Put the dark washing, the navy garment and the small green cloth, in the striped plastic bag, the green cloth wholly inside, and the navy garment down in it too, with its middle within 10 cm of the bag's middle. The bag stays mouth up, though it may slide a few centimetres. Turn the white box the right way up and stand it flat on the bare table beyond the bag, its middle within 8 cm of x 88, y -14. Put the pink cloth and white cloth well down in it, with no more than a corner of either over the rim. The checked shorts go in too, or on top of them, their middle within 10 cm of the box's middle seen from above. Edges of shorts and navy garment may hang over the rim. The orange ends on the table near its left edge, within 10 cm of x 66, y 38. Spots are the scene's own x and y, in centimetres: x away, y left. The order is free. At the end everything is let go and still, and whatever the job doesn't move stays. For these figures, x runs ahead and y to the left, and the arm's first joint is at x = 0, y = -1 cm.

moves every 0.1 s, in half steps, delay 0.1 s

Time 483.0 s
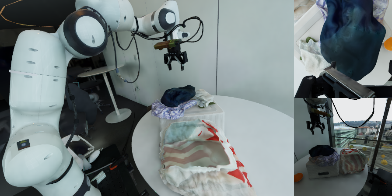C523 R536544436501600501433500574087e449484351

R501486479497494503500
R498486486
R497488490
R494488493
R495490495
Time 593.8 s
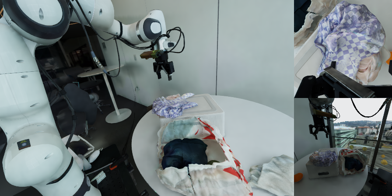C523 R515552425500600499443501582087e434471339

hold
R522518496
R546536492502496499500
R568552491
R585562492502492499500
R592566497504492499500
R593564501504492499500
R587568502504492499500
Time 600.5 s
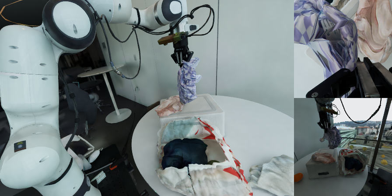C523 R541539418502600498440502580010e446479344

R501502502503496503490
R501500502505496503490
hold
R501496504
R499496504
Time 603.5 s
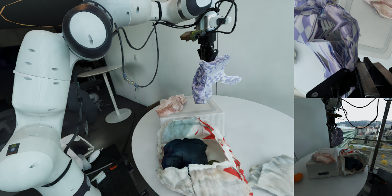C523 R569539402505600507492493599010e459487343

R564498475503538497490
R569498472505544495490
R555498480505536495490
R549498481505530495490
R546498486504528493490
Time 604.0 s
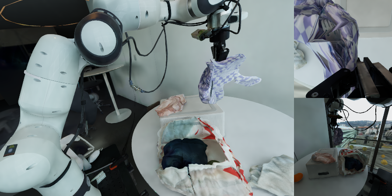C523 R580539396509599509516489598010e465493342

R548496487506530492490
R550498485508530490490
R552498484508530490490
R551498483508530490490
R551500481508530490490
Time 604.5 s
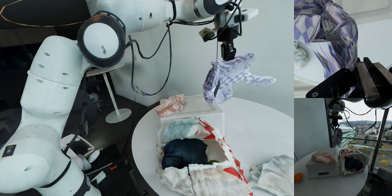C523 R588539392514598512530484594010e467494341

R551498481508530490490
R551500481508530490490
R549500481508530492490
R549500483508530492490
R551498483508530490490
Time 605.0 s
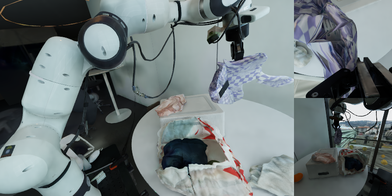C523 R596539387522597514546477586010e469496340

R554498484510530489490
R552498484510530489490
R551498483510530489490
R551496483509530487490
R551496483511530487490
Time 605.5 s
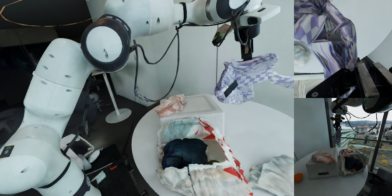C523 R604539383529595515558470576010e471498339

R551496483511528487490
R549498481512528489490
R549500481512528489490
R549500481512528489490
R549498483512528489490
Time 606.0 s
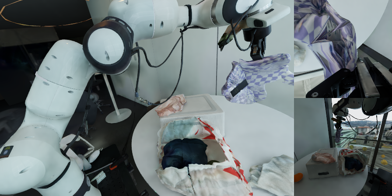C523 R613539379538591516567461563010e472499338

R549498483512528489490
R549496483513528486490
R550498485513528486490
R548502485513526488490
R546504486513526488490
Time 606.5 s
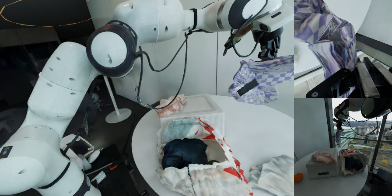C523 R621539374547587516574452547010e474502337

R546504486513526488490
R555514482517534487490
R562524478521540486490
R562544478517534487490
R559562481513526488490
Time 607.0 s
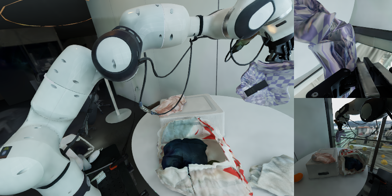C523 R630542369555582516578443527010e477506337

R545576490506516492490
R534584497503510495490
R524576504
R517576508500502500490
R511578510499502502490
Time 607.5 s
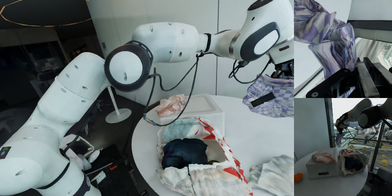C523 R636558366557581514579441518010e481514337

R507582511499500504490
R507560511
R507562513
R507568513500500500490
R505580513
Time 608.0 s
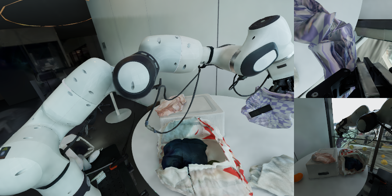C523 R636574365554583512581444518010e483520337

R505564513
R501568510499500502490
R494570510500498506490
R490572509498498509490
R477576506498498515490
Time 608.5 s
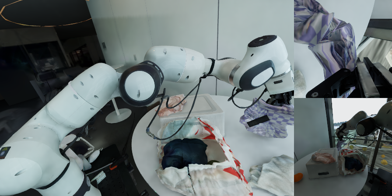C523 R635588365552585511583447518010e485526338

R462576504495498522490
R455566503494498524490
R449566503494498526490
R444568500493500529490
R450560499494500526490
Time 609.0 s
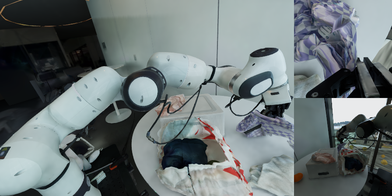C523 R629603364540591510589459519010e485529338

R450566499494500524490
R451572496493500522490
R462558497494500516490
R467558498493500514490
R467554500493500512490
